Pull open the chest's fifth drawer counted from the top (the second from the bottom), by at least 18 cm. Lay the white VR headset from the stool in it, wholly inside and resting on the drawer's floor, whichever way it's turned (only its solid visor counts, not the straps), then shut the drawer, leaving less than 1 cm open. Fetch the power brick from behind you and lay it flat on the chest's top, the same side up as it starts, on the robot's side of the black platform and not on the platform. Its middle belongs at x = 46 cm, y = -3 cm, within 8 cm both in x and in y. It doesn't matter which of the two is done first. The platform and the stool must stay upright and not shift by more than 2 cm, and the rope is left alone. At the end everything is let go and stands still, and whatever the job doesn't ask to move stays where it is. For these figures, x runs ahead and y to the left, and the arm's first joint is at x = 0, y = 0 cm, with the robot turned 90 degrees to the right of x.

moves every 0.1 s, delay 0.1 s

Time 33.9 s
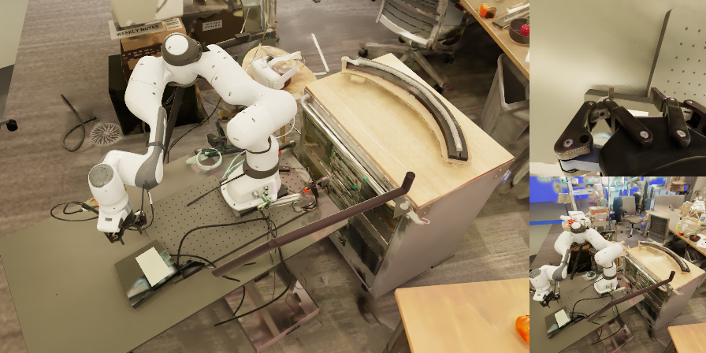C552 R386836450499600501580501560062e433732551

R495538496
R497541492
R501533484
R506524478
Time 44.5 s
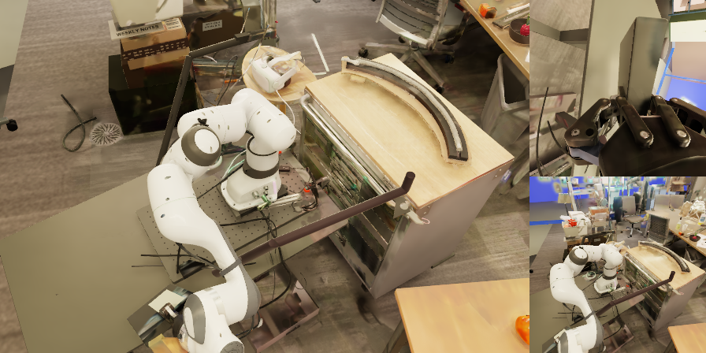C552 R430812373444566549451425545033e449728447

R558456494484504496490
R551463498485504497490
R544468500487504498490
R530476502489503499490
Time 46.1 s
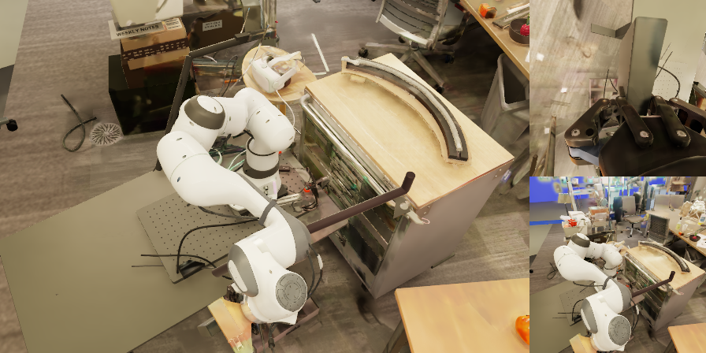C552 R482782363466592522446462575033e454712453

R562447517483506496490
R559446522484506496490
R556447528486506496490
R554448532487506496490
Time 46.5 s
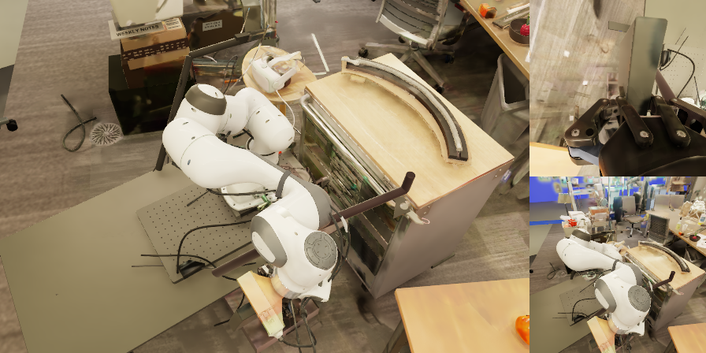C552 R502767365474596510447477582033e455707456

R536464526490505499490
R519479518493504501490
R505493510495504502490
R499500506497504501490
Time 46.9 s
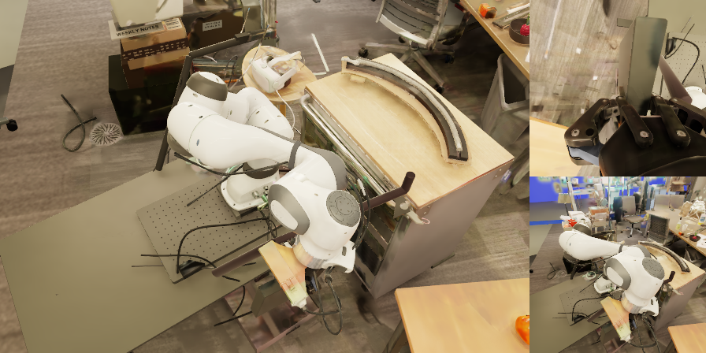C552 R513756371477597503448485584033e456702460

R499500505497504501490
R500500505497503501490
R501498505498502501490
R502497505
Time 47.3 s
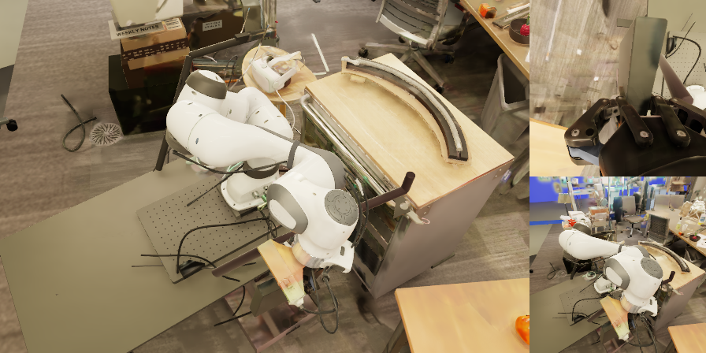C552 R513757371478597502450486585033e456701461

R501496503
R500496501
R499498500
hold
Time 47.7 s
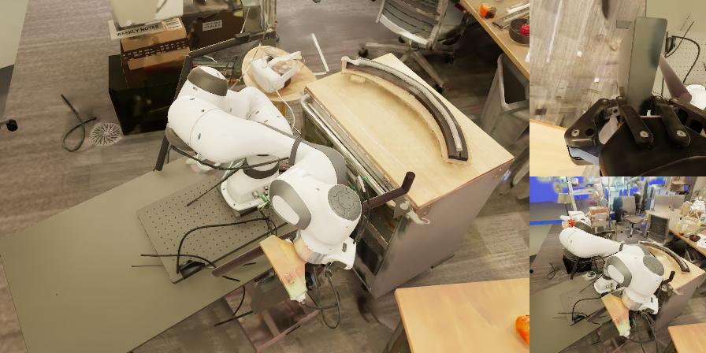C552 R513756372476597501450487586033e456700463

hold
hold
hold
hold
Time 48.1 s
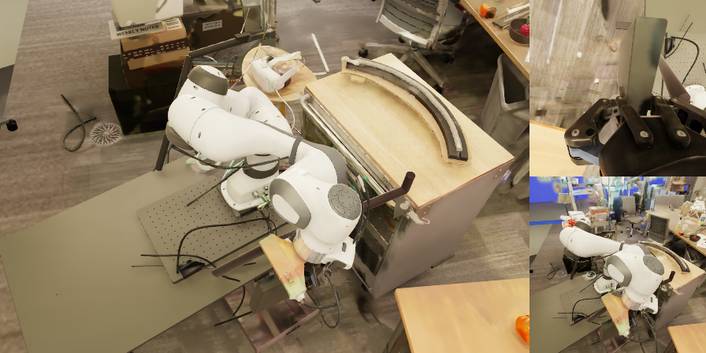C552 R513756372476597501451487586033e456699463

R502501499
R501501499
R501501499
hold
R519487508497500498490
R536472516494500496490
R550459526491501495490
R555451533490502495490
R552450538490503496490
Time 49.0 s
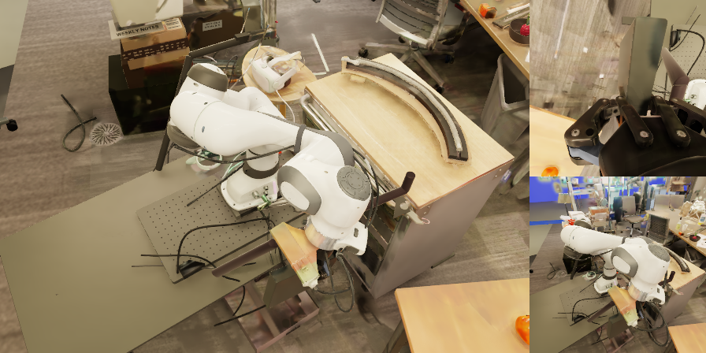C552 R523748376481598496449494586033e457698464

R547451539490503497490
R542452541490503498490
R538452542490503498490
R531450545492504499490
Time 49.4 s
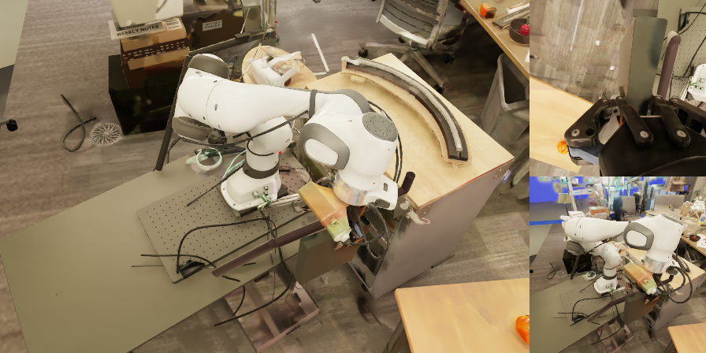C552 R540733388488598487449505586033e459694467

R524447547494504499490
R515449552497503500490
R509450556499503501490
R503459553502503502490
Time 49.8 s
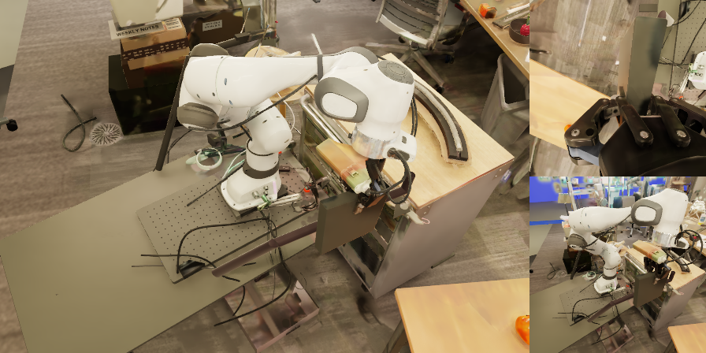C552 R550719403491598481449512585033e461690472

R500469549503503503490
R498476545504503504490
R496484532503504504490
R496488533503504505490
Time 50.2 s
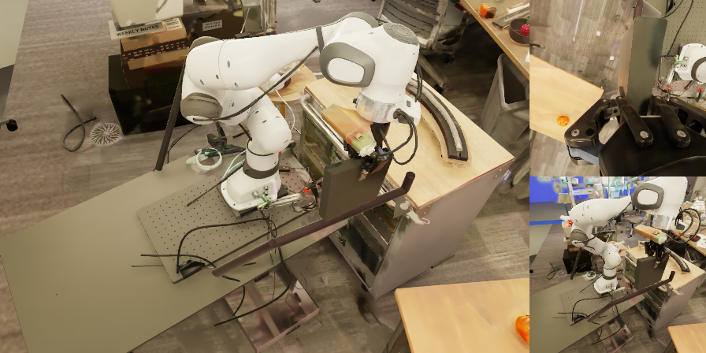C552 R553710419491598484449509585033e462688475

R496491536504504506490
R496493542505503506490
R496493534504503506490
R497496536504503506490
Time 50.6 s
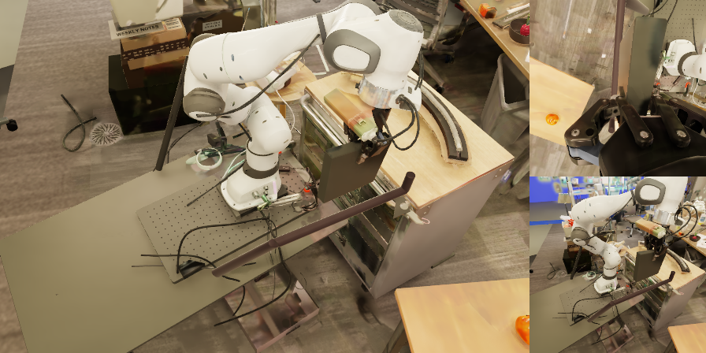C552 R554709431488599490448503586033e464686477

R498500538504503507490
R498502544505503507490
R497502536503503507490
R499503536503503507490
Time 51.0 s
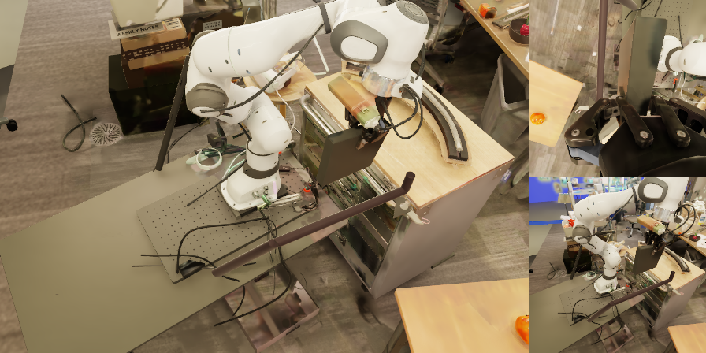C552 R555709442484599495448496585033e465685478

R501504538504503507490
R502506543505503507490
R501505535504503506490
R503506535503503506490
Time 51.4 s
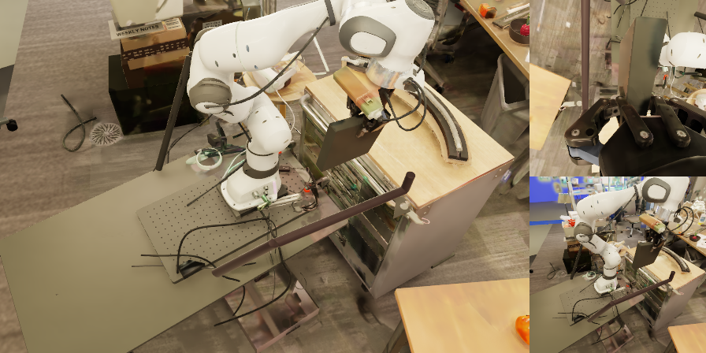C552 R557710454480598500448489585033e467683480

R505508536504504506490
R508509541505504507490
R507508533503503506490
R510509533503503505490
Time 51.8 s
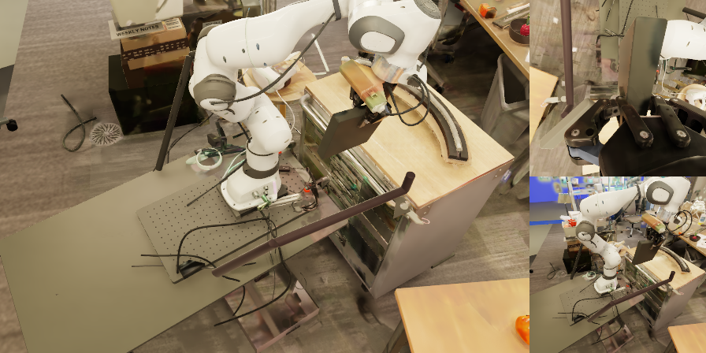C552 R560713465476597505449483584033e469682481

R512510534503503505490
R515512539504504504490
R512510531503504503490
R512512532503504503490
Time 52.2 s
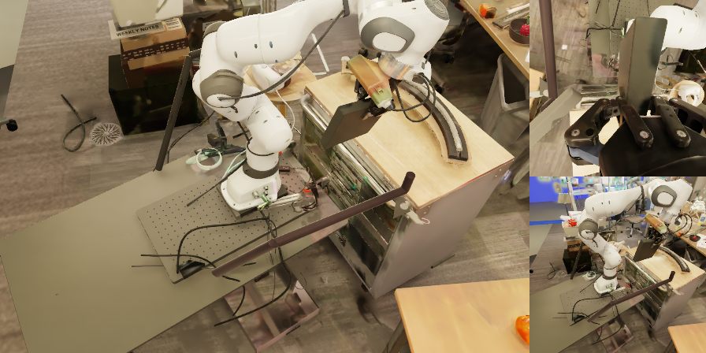C552 R564717476472596510450477584033e473680482

R513513533504504504490
R514514538505504504490e513493508
R511511531503504504490
R512512531503504504490
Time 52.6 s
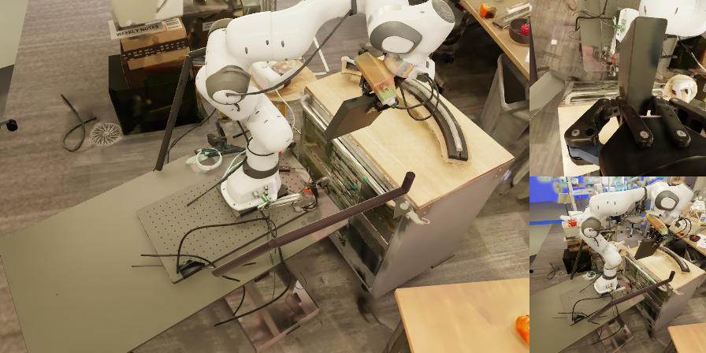C552 R569721486470594515452472583033e477679483

R513513533503504503490
R515515537504504503490
R511512530503504503490
R511514531504504504490
